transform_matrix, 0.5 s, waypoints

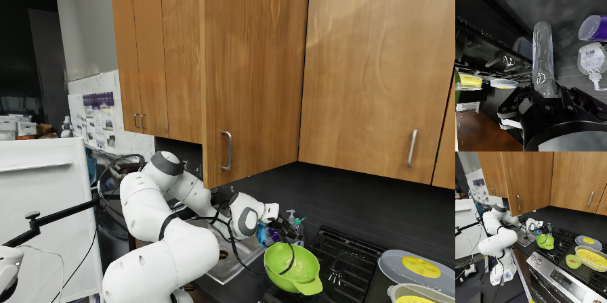R 621 181 155, 77 -34 -54, 40 92 0, 52. Camera -97 -447 722, 48 85 -20, 87 -49 0
matrix: -0.495 0.403 0.770 0.621 0.217 0.915 -0.339 0.181 -0.841 -0.001 -0.541 0.155; gripper: 0.052

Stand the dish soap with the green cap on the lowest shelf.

matrix: -0.501 0.404 0.765 0.612 0.222 0.915 -0.338 0.185 -0.836 0.001 -0.548 0.192; gripper: 0.012
